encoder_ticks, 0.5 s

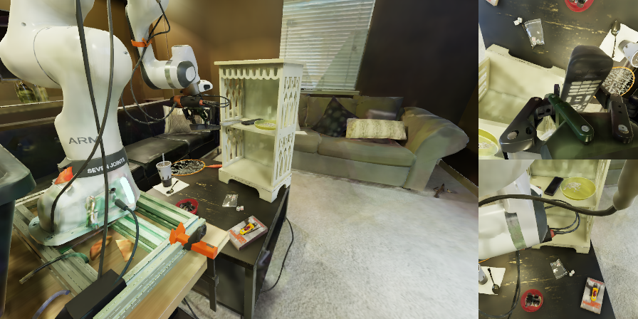R joints 14 9 -2 -148 -4 175 2, 506 115 445, 29 6 -95, -24 97 -1, 56. Camera -204 -507 674, 79 45 -41, 49 -87 0
2207,2147,2023,361,1998,4040,2075,56

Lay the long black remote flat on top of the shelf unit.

2209,1922,2022,402,2013,3771,2084,17
